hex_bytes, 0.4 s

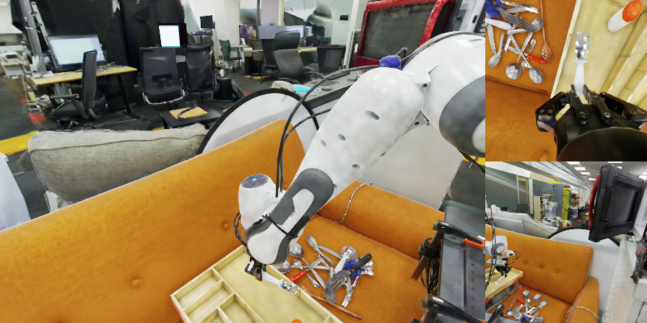R 34 674 481, 5 100 -2, -53 1 -85, 24. Camera 848, -2 49 87, 100 3 0

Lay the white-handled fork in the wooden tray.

7F08078C97FF7F9804FFF
